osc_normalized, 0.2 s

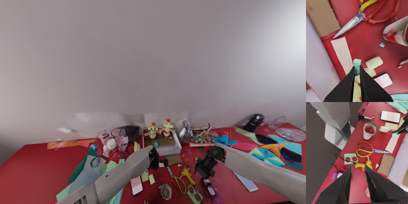R 350 -231 200, -29 41 -86, 82 57 0, 34. L 444 33 81, -5 -17 -98, -98 18 2, 11. Base. Camera 153 62 894, 84 -1 -55, -1 -100 0

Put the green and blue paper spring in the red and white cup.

[0.000, 0.000, 0.000, 0.000, 0.000, 0.000, 0.25, -0.103, -0.045, 0.272, 0.053, -0.069, -0.177, 0.87, 0.000, 0.000, 0.000]
